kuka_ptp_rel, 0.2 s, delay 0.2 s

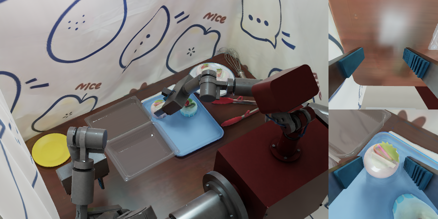R joints 159 -104 19 42 46 -58 -157, 584 -26 44, 48 32 -82, 55 -84 0, 74. L joints -122 -77 112 -115 -34 137 -39, 369 381 89, -1 -1 -100, 1 -100 1, 74. Camera -305 516 1274, 54 -34 -77, -53 -85 0

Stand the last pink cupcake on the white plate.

R: PTP_REL {A1 0.88, A2 0.03, A3 -3.37, A4 -1.01, A5 3.16, A6 1.34, A7 0.41}
R: GRIP(68.6)
